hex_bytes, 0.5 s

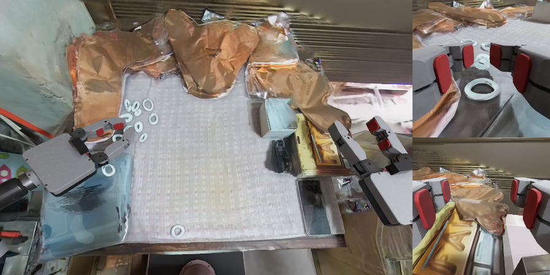R 450 474 232, -15 19 97, 99 3 15, 106. L -231 587 260, 65 32 69, 72 4 -70, 25. Camera 623, 5 93 36, 100 -5 0

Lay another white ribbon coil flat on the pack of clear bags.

8008008008008008000099647F3795800800800C56
